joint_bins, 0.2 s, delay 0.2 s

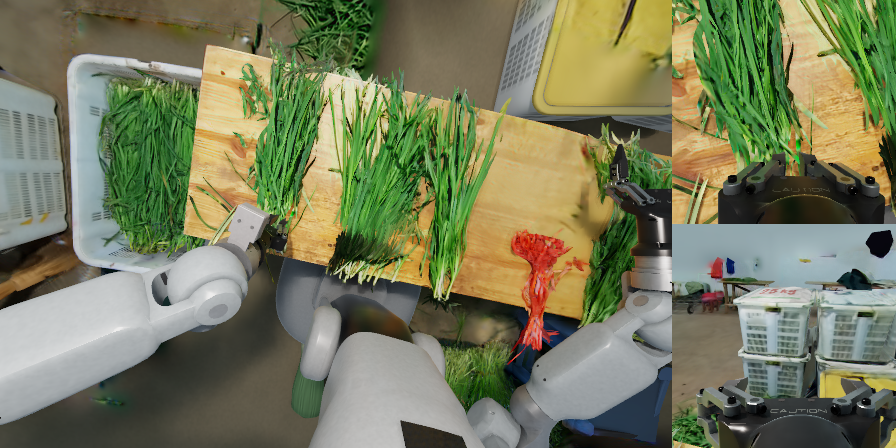R joints -68 78 55 106 6 -22 -40, 541 -318 206, 92 28 -26, 29 -96 2, 101. L joints 47 1 30 -138 -108 26 -45, 205 268 80, 16 -9 -98, -15 -99 6, 16. Camera 345 174 723, -18 -4 -98, 29 -96 -1

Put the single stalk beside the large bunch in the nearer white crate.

128 128 128 128 128 128 128 255 128 122 128 128 128 131 122 42
